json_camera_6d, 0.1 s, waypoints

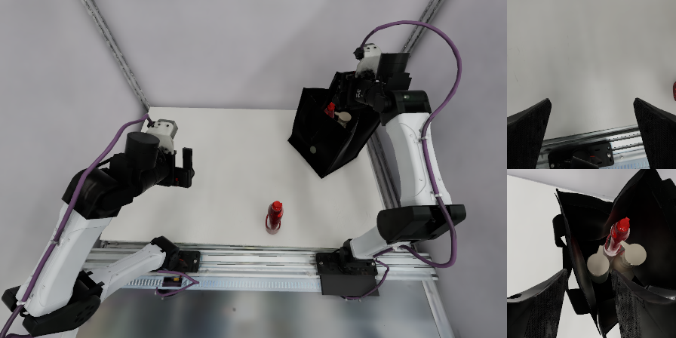R 278 -224 695, -22 -48 85, 97 -20 14, 50. L -217 -1 623, 15 -33 93, 98 17 -10, 86. Camera 855, 0 -52 -86
{"right": {"position": [0.278, -0.224, 0.695], "rotation": [-0.102, -0.854, -0.510, 0.971, -0.197, 0.136], "gripper": 0.050}, "left": {"position": [-0.217, -0.001, 0.623], "rotation": [0.125, -0.930, -0.346, 0.981, 0.168, -0.095], "gripper": 0.086}}

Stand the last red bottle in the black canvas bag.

{"right": {"position": [0.250, -0.174, 0.650], "rotation": [-0.220, -0.827, -0.517, 0.894, -0.383, 0.232], "gripper": 0.050}, "left": {"position": [-0.217, -0.001, 0.622], "rotation": [0.119, -0.930, -0.346, 0.982, 0.162, -0.096], "gripper": 0.086}}
